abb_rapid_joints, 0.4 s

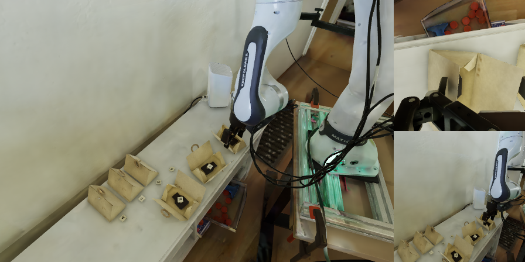R joints -29 32 25 -161 29 194 -7, 322 -17 56, 5 10 -99, 47 87 11, 88. Camera 298 571 764, 19 -64 -75, -96 -29 0
MoveAbsJ [-29.0,31.7,24.7,-161.4,28.6,194.3,-6.6], vmax, fine, tool0;
g_MoveTo 87.7;

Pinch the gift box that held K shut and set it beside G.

MoveAbsJ [-6.7,29.7,9.9,-158.7,36.9,189.0,-4.2], vmax, fine, tool0;
g_MoveTo 87.8;
